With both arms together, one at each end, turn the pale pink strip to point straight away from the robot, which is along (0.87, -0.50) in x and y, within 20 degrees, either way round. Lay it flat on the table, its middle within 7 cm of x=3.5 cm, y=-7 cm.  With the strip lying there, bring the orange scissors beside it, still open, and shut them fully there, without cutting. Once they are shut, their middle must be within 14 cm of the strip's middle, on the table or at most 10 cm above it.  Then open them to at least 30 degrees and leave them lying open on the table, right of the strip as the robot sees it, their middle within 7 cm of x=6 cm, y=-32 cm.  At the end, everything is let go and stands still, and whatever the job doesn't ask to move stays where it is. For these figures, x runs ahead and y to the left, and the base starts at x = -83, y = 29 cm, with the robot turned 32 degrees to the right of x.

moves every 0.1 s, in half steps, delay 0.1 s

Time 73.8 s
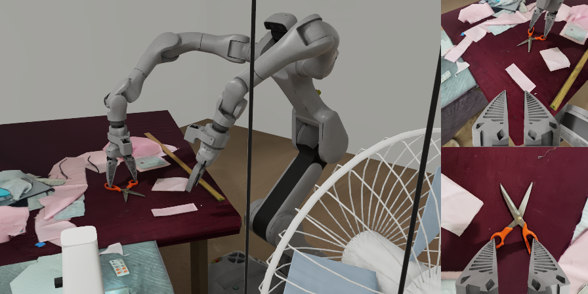C520 R402705700501600500416501446095e448582761 L477677634461591515535500594046e565535605 E500533

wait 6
R500488500
R500476500
R498446499
R496424502
R494406501
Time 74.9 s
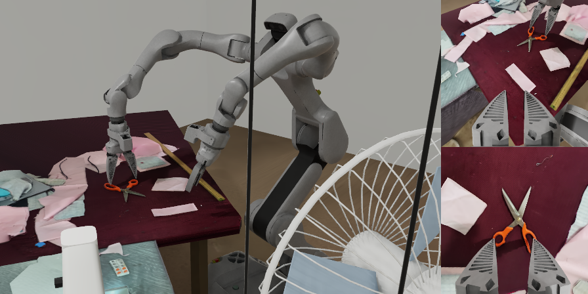C520 R402699700501600500416501446095e449579762 L477677634461591515535500594046e565535605 E500533

R494398501
R494432501
R494472501
R498496506
R501500506
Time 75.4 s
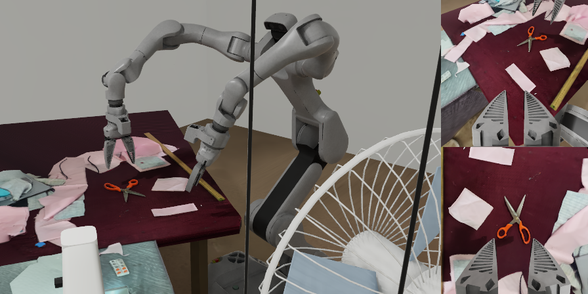C520 R402684700501600499416500446095e449571764 L477677634461591515535500594046e565535605 E500533

R501500506
hold
hold
hold
hold
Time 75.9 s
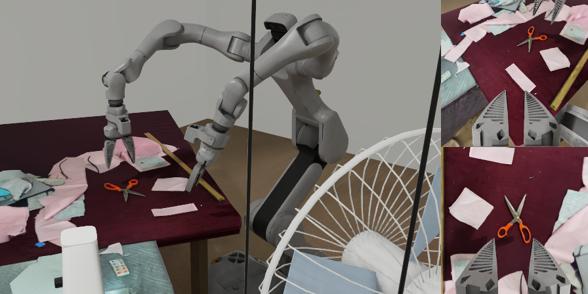C520 R402684700501600500416500446095e449571764 L477677634461591515535500594046e565535605 E500533

hold
hold
hold
hold
hold
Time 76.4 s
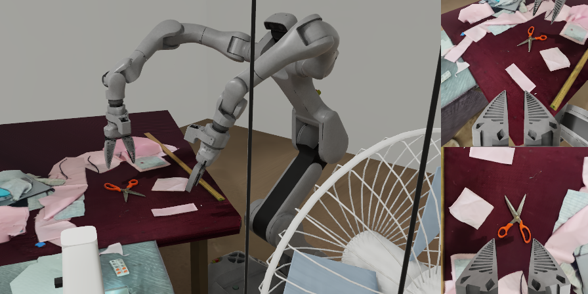C520 R402684700501600500416501446095e449571764 L477677634461591515535500594046e565535605 E500533

hold
hold
hold
hold
hold
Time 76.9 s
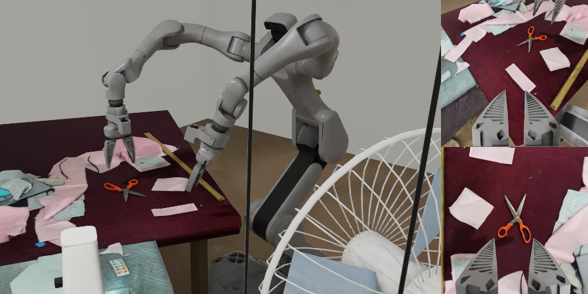C520 R402684700501600500416501446095e449571764 L477677634461591515535500594046e565535605 E500533

done
